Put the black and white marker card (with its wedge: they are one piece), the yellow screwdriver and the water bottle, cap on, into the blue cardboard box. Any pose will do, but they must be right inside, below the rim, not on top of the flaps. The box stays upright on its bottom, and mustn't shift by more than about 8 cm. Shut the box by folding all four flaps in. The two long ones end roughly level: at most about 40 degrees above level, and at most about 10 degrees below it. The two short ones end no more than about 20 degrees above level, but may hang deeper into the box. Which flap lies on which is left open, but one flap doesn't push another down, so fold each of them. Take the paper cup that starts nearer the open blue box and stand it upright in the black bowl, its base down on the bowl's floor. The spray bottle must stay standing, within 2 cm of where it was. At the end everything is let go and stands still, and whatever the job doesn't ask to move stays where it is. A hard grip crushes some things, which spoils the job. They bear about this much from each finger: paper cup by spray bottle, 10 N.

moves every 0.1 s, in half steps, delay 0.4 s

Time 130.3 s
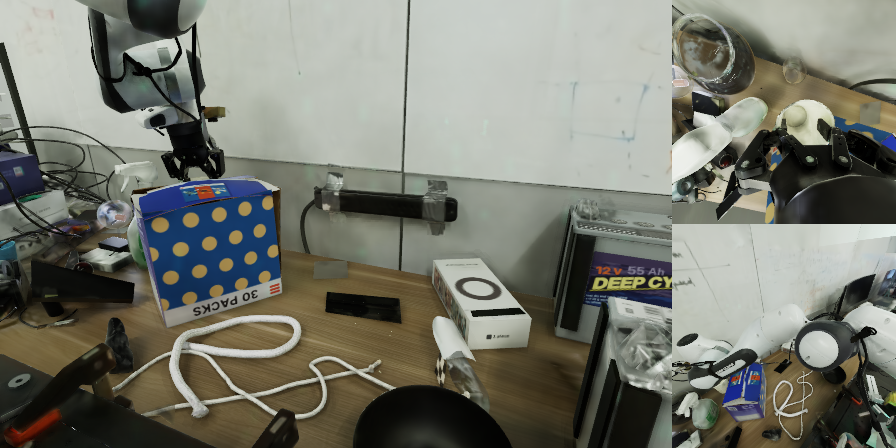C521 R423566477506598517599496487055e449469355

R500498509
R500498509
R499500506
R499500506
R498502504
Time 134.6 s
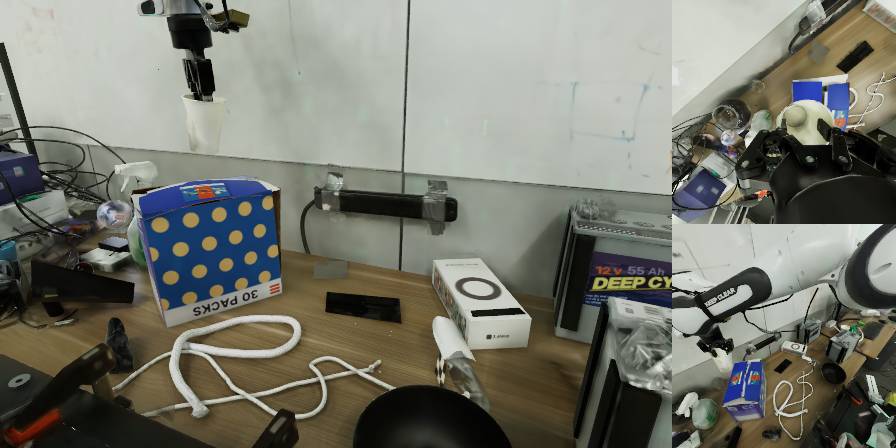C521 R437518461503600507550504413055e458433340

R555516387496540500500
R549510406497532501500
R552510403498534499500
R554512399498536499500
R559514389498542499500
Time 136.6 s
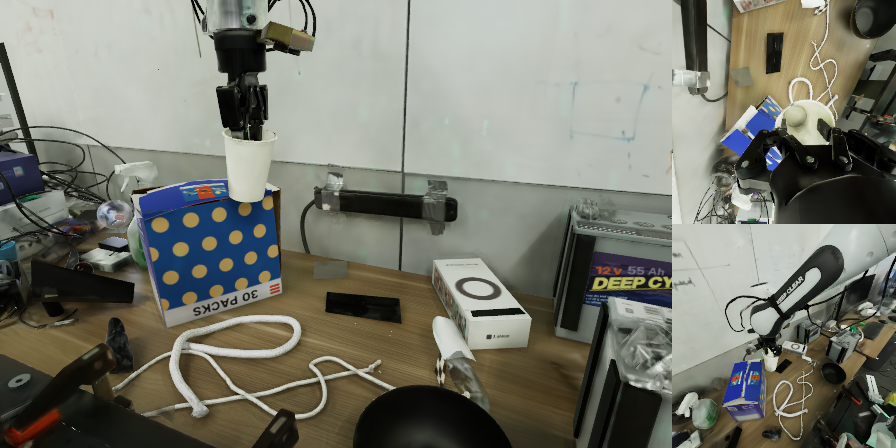C521 R469530411500600497480497402055e459407308

R554512395497544496500
R543508412499534497500
R545510409499536497500
R547510405499538497500
R552514394497544496500
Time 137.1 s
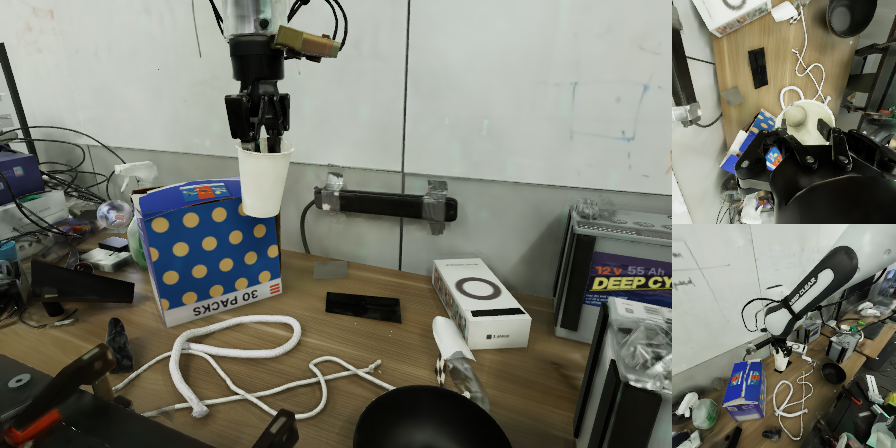C521 R477533399500600495463495407055e458405302

R542510411499534497500
R543510409499536497500
R544510406497538496500
R551514396497544496500
R539510412497536496500
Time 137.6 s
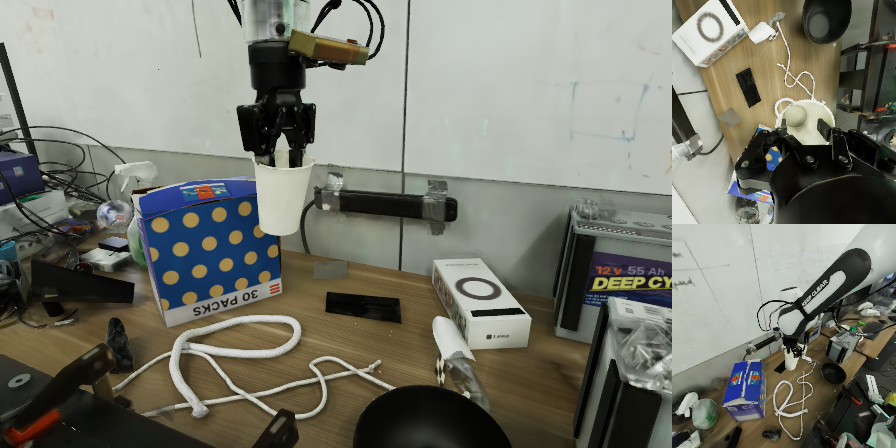C521 R486536387499600493447493416055e456403298

R540510410497536496500
R541510409498538495500
R548512399498542495500
R536510413500534496500
R538510410498536495500
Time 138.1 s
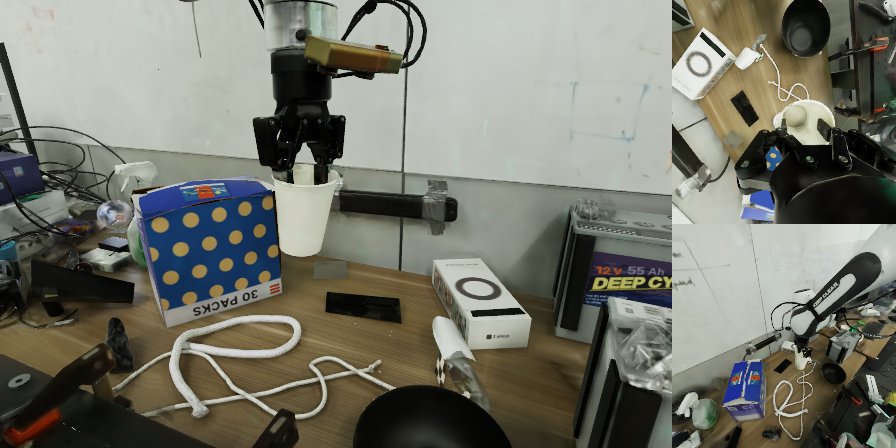C521 R494538376498600491433492426055e456402294

R539512408497538496500
R546514398495542496500
R536510415498534495500
R539510412496536494500
R539512408496538494500
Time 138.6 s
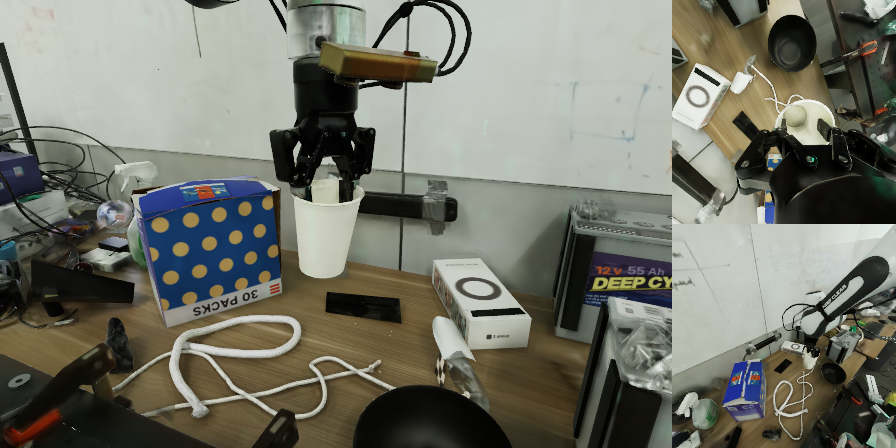C521 R501541364498599489421491439055e456401291

R547514396494540493500
R536510413496532494500
R535512411496534494500
R536516409496538494500
R539520403494540493500
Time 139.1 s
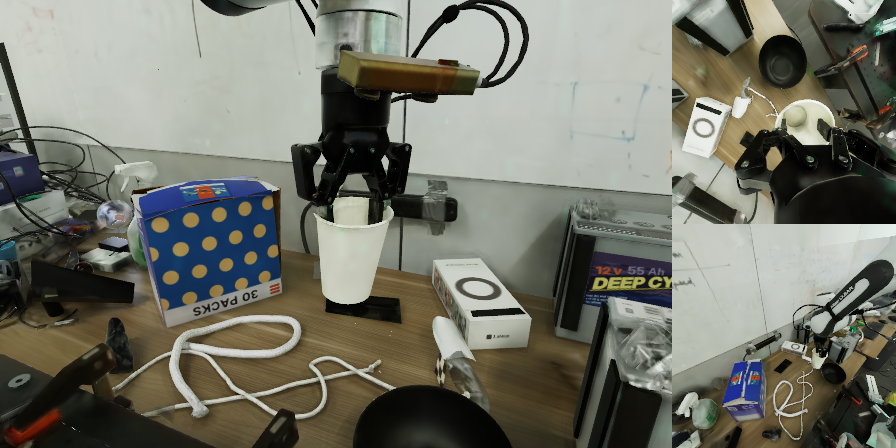C521 R509544353496599488411491455055e457401290

R543532399494546495500
R541544402494548495500
R533546416494544495500
R524556430493540497500
R513556444493538497500
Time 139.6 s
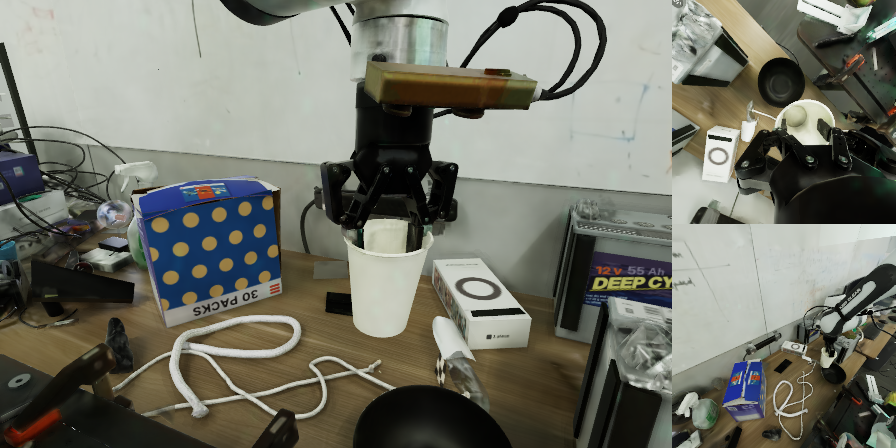C521 R517546342495599486405491470055e459401288

R509556453495534497500
R507550461495530496500
R507542466497526496500
R506534469497524496500
R504528473496520498500
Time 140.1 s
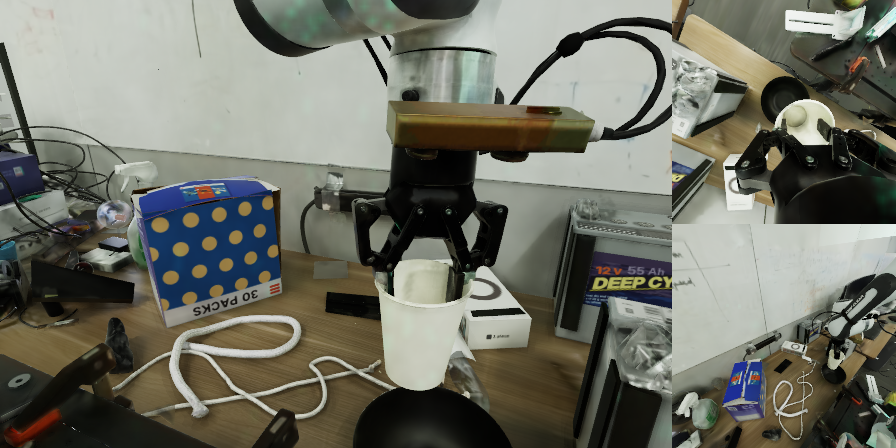C521 R524554330494599484400493494055e466403289

R502526477496518498500
R501524478496518498500
R501524478496516498500
R501522478496516498500
R500516480499512497500
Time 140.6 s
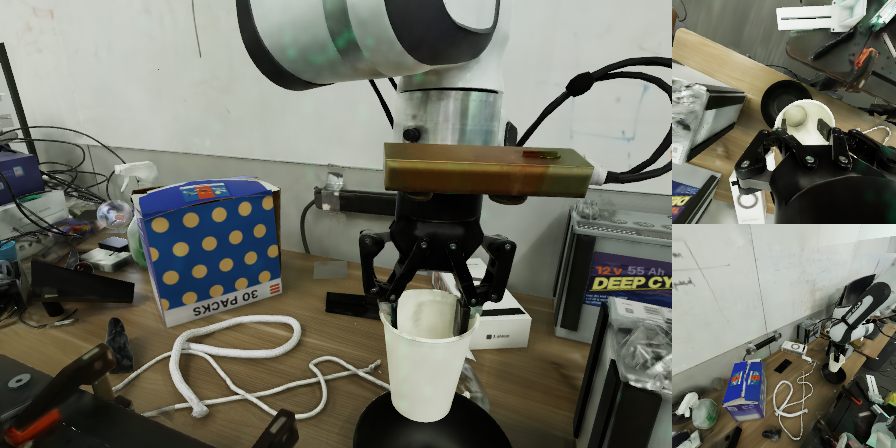C521 R525560327494598483400494504055e471405292

R499512479499512497500
R499506479499510497500
R497504479498510499500
R497504479498508499500
R497504479498508499500
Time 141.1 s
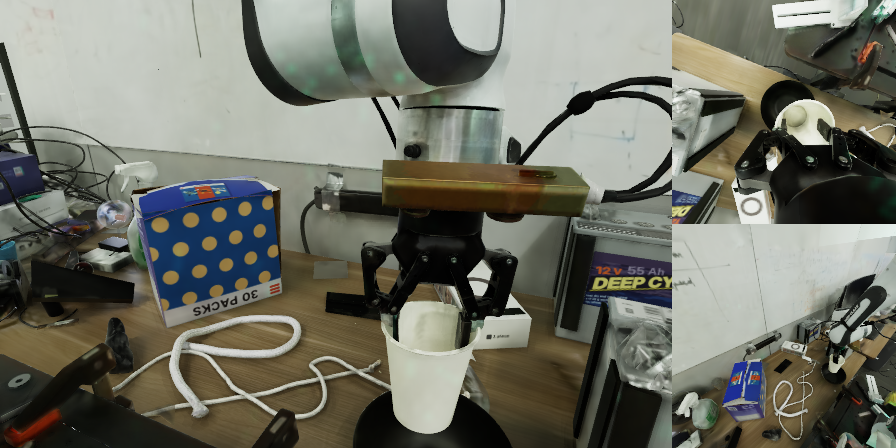C521 R526564327493598483400495508055e474406293

R496502480498508499500
R494502484
R494500490
R495500496
hold
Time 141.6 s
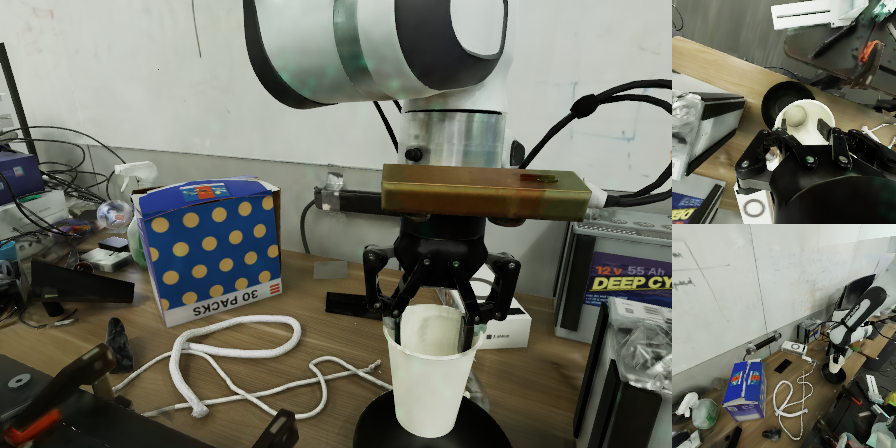C521 R526564326493598482401495511055e475407294

hold
R500496500
R500496500
R500496500
R500496500
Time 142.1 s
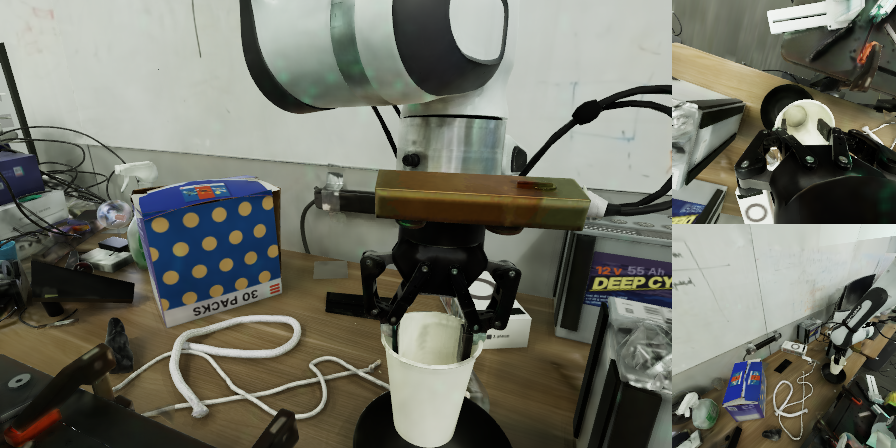C521 R525565325493598482401495513055e475407293

R500496500
R500496500
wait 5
R505516498
R511532496
R513562495
R515590496
R514590498
R514592502
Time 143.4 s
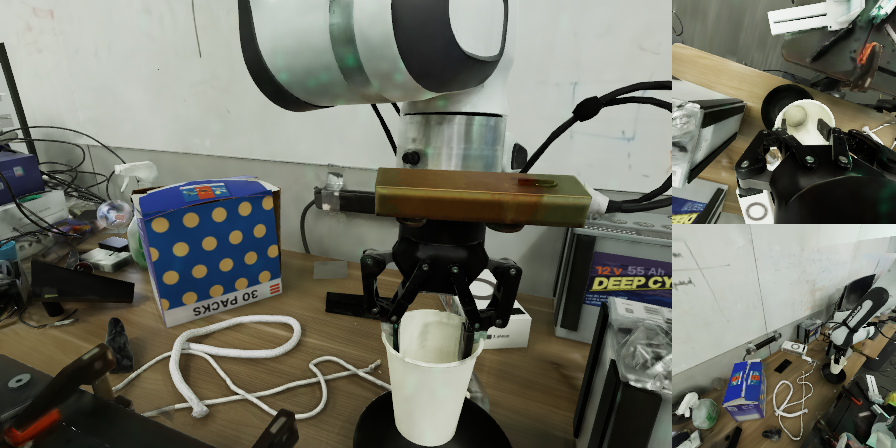C521 R525564324494598482401496513055e475407293

R514586507
R515578509
R514572509
R514562509
R514554509
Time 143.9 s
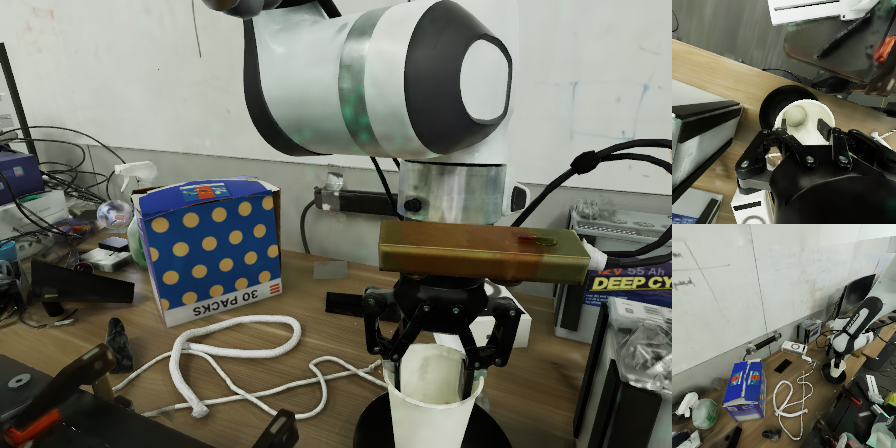C521 R526575323493598483401495512055e483412297

R512548508
R513542506
R511540505
R511540505
R511538505
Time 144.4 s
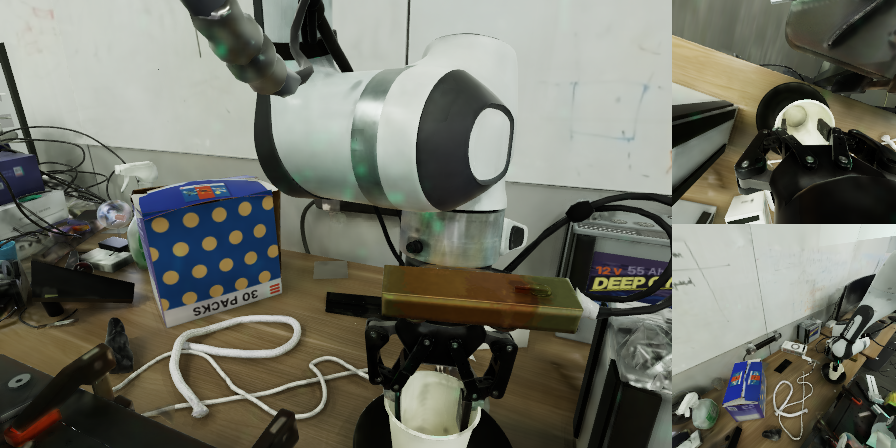C521 R526583323493598483401495512055e490417301

R512534503
R512528503
R512524503
R512520503
R510520502
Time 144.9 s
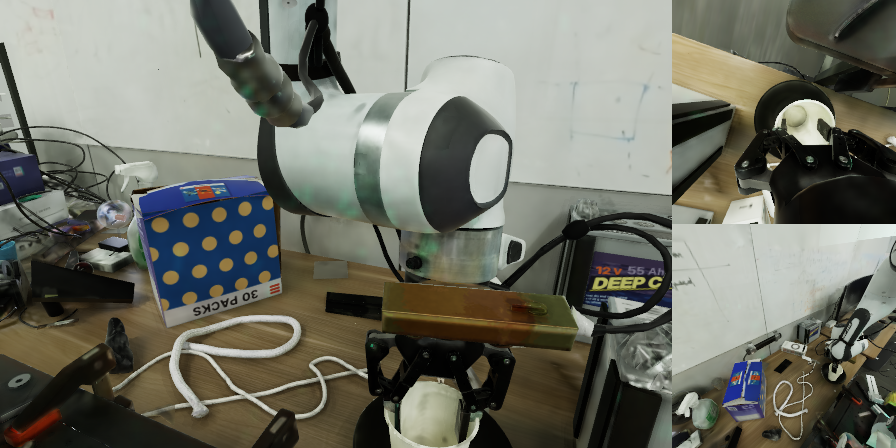C521 R526587323492598483401495512055e493420303

R507518503
R505514503
R504508502
R502506501
R502506501
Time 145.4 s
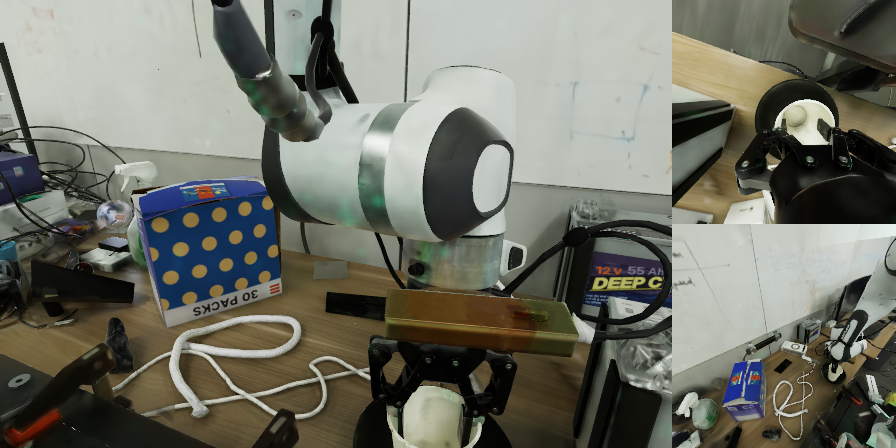C521 R527589324493598483401495513055e494422305

R502504501
R502504501
R502504501
R502504501
R500504500
R500504500
R500504500
R500504500
R500504500500500500492
R500504500500500500492
R500504500500500500494
hold
R496494498
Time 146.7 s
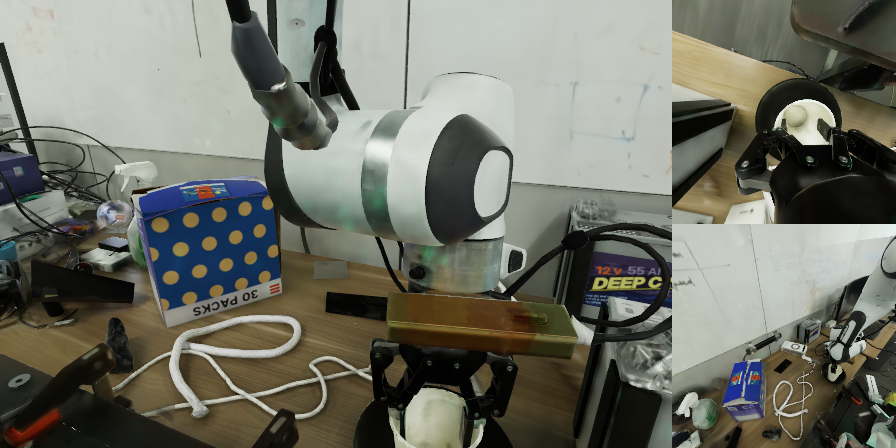C521 R528590324493598482401496513054e494423306

R496494498
R496494498
R496494498
R496494498
R496494498
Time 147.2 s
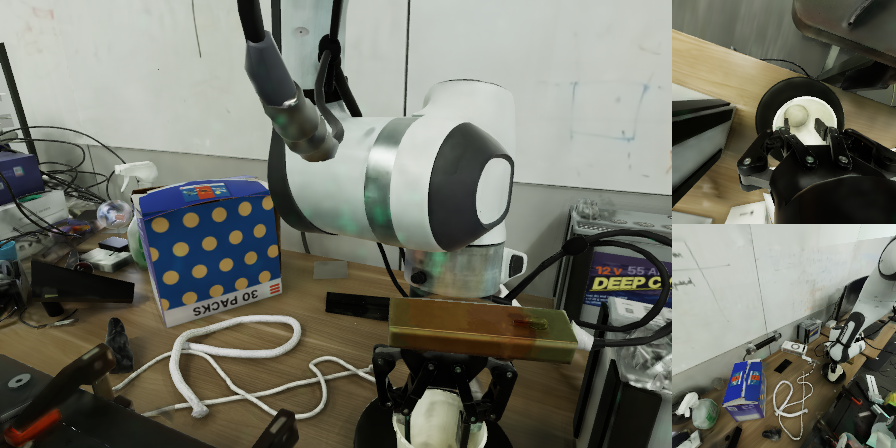C521 R528591324493598482401496513047e495424307

R496494498
R496494498
R496494498
R497494496
R498494499
R500494500
R502496501
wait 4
R500486500
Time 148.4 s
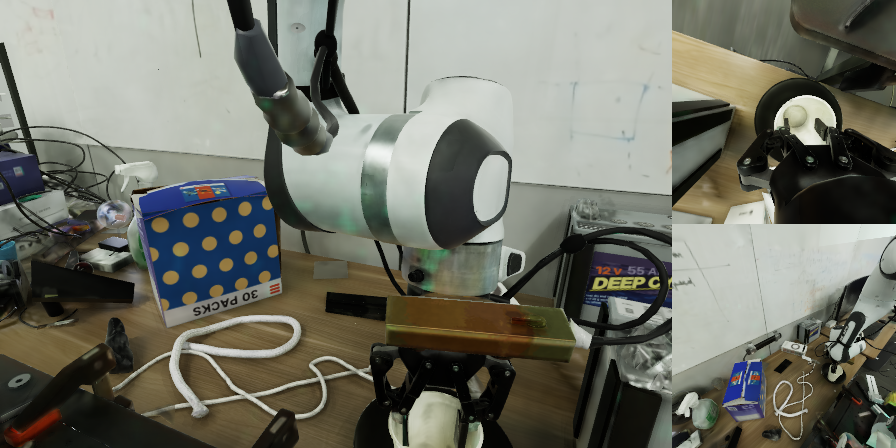C521 R527590324493598482401496513047e494423306

R500470500
R500440500
R497414496
R495386496498500504537
R493368497500498504537
R492356494500498504534
R489354490500498504524
R487378490500498504515
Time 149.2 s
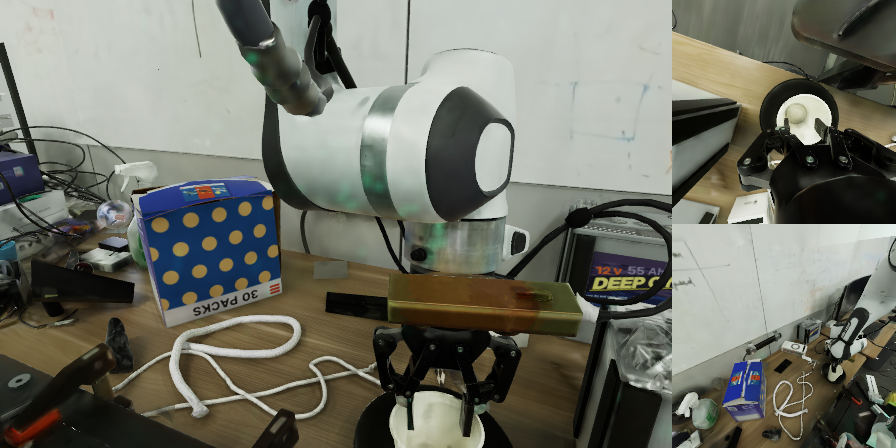C521 R529584325495598482401497513049e489418303

R486406491500498504505
R486444491
R488474492502498505500
R489492495501498507500
R491500496501498507500
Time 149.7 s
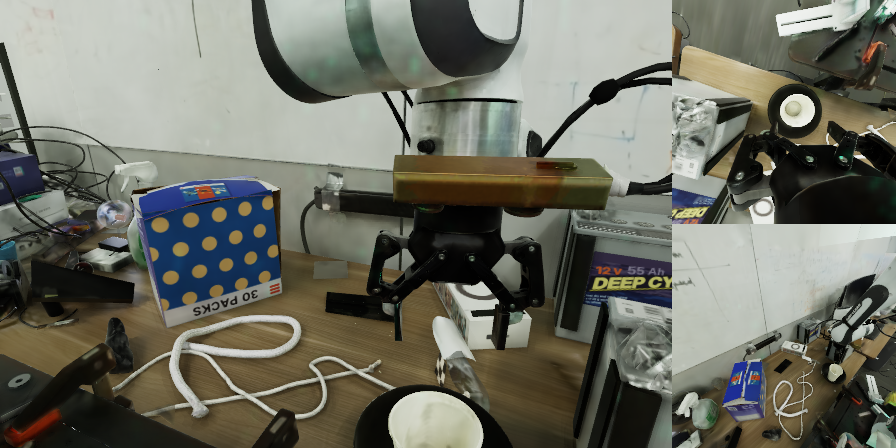C521 R529560325496598482401498514084e473406293

R495500497501498507500
R496498498501498507500
hold
hold
R503498504
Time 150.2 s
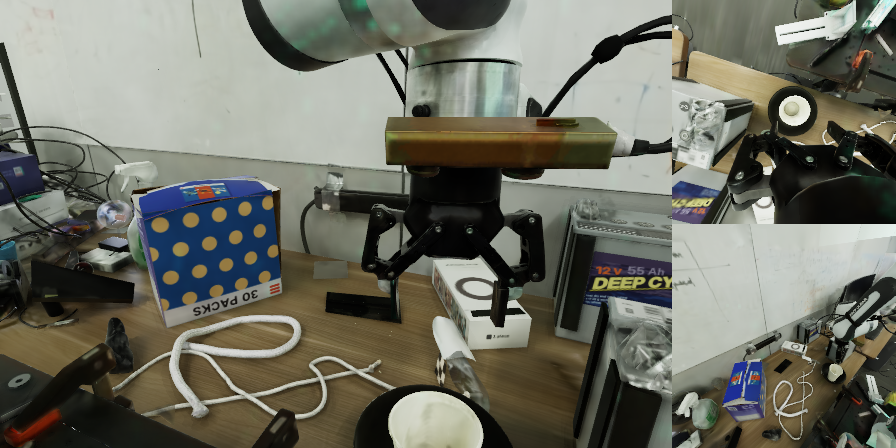C521 R528555324496598482401498513084e467403289

R503498504
R503498504
hold
hold
hold
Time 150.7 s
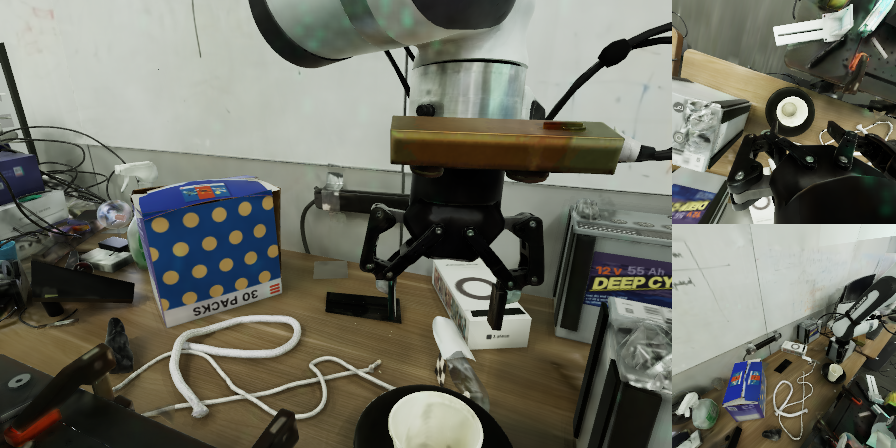C521 R527555324493598482401495513084e468403289

hold
hold
hold
hold
hold
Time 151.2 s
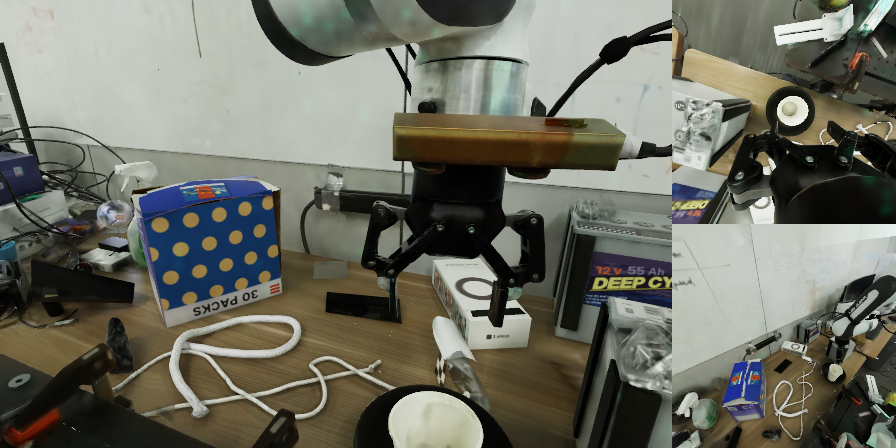C521 R528555324493598482401495512084e468403289

hold
hold
hold
hold
hold
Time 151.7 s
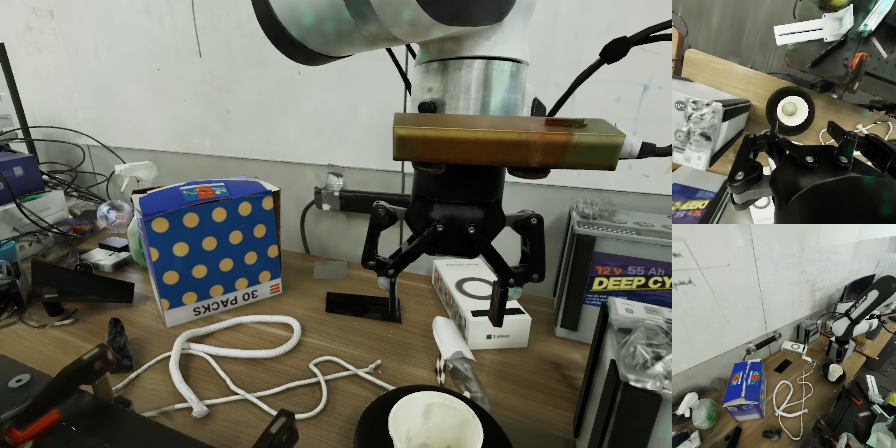C521 R528555324493598482401495512084e468403289

hold
hold
hold
hold
hold
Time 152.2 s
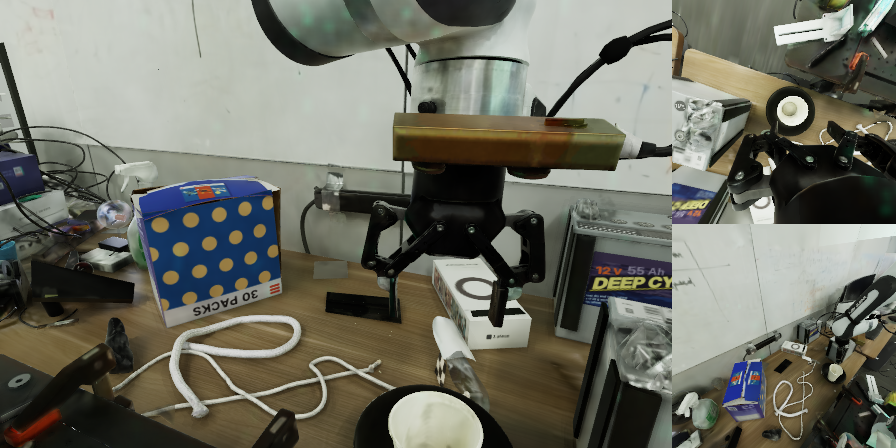C521 R528555324493598482401495512084e468403289

done
